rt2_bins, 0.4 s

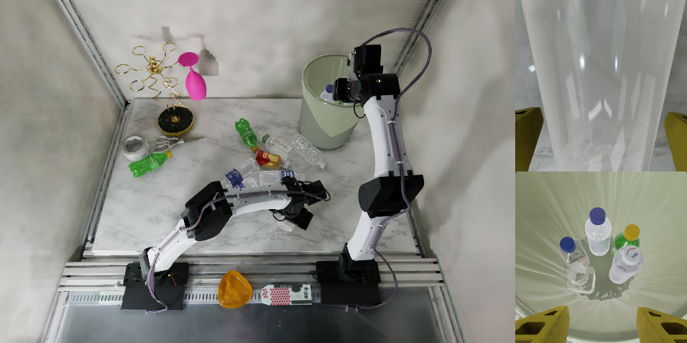R 483 -297 328, 68 -7 -73, -8 -100 2, 43. L 188 -132 25, 12 -7 -99, -51 -86 0, 85. Camera -166 -6 965, 50 -1 -87, -1 -100 1

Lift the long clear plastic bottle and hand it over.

0 128 128 129 128 127 129 137 128 128 128 128 128 128 20
